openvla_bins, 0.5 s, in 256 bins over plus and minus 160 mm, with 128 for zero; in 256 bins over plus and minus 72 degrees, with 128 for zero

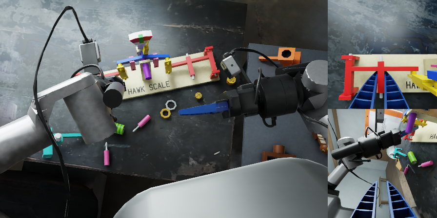R 47 10 737, -99 16 1, 2 7 100, 18. L -159 -66 883, -7 -23 97, 97 -22 2, 12. Camera 869, 0 -29 -96

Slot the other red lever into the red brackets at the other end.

128 128 128 128 128 128 48 126 129 130 129 132 127 0
